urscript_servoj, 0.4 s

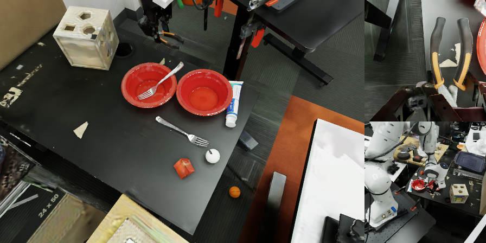R joints -8 38 -3 -135 44 164 20, 422 -90 109, -6 18 -98, 96 27 -1, 44. Camera 766 409 653, -30 -35 -89, -76 66 0
servoj([-0.1388, 0.6584, -0.0440, -2.3478, 0.7660, 2.8601, 0.3511])
rq_move(126)

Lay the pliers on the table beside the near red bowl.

servoj([-0.2196, 0.8473, 0.0181, -2.2144, 0.7997, 2.9502, 0.3258])
rq_move(243)
